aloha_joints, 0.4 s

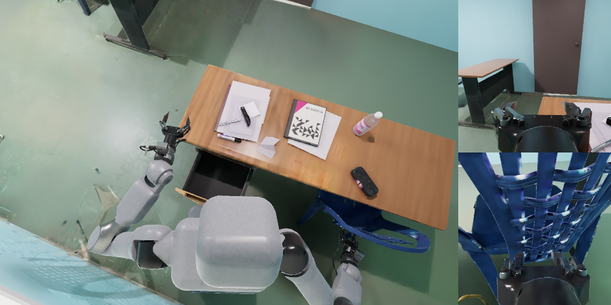R joints -117 55 50 65 58 14 -16, 69 -692 -237, 66 -36 -66, -47 -88 1, 52. L joints 60 -44 -19 -132 -57 32 -34, 544 212 218, 97 -13 -22, -14 -99 -2, 88. Camera 48 -11 1218, 31 0 -95, 2 -100 1
[1.050, -0.770, -0.327, -2.309, -0.988, 0.563, -0.598, 1.00, -2.047, 0.967, 0.875, 1.137, 1.006, 0.253, -0.287, 0.59]

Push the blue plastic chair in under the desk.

[1.050, -0.770, -0.327, -2.309, -0.988, 0.563, -0.598, 1.00, -2.013, 0.945, 0.863, 1.157, 0.997, 0.226, -0.260, 0.60]
